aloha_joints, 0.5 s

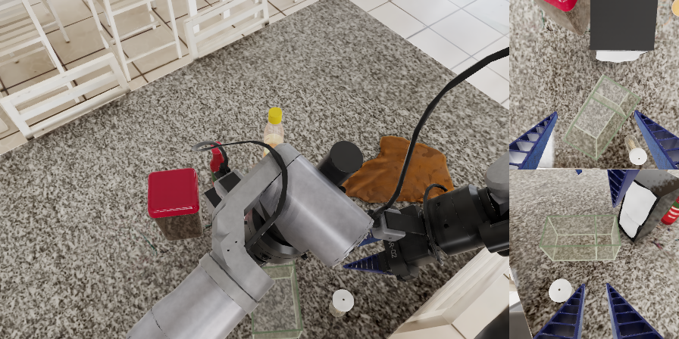R joints -41 -63 91 -127 16 32 -27, 237 -40 112, 38 66 -64, 87 -50 1, 30. L joints -45 36 -53 -120 35 103 11, 319 96 152, 29 4 -96, 6 -100 -2, 102. Camera 121 230 770, 46 -30 -84, -55 -83 0
[-0.788, 0.626, -0.930, -2.101, 0.611, 1.801, 0.199, 0.99, -0.714, -1.091, 1.590, -2.222, 0.285, 0.551, -0.463, 0.29]

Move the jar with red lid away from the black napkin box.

[-0.959, 0.631, -0.949, -1.925, 0.700, 1.780, 0.031, 1.00, -0.633, -1.095, 1.589, -2.238, 0.358, 0.565, -0.460, 0.29]
